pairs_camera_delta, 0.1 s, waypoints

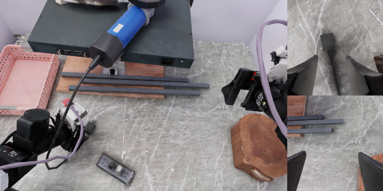R 279 -15 567, -7 -51 86, 98 11 15, 88. L -210 121 663, 49 -21 84, 76 57 -31, 51. Camera 700, 6 -51 -86

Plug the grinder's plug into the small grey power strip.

R: position x=+0 y=+0 z=+0 | L: position x=+10 y=-12 z=+28 rotation rx=+0.0 ry=+0.2 rz=+0.0 grip=-5
